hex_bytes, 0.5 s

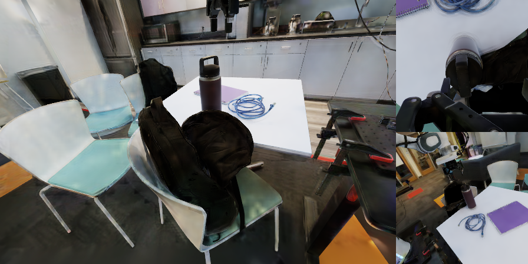R 70 36 610, -3 100 3, 39 4 -92, 88. Camera 378, -5 56 82, 100 10 0

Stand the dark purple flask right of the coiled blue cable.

7877728AD7D181D6E8000
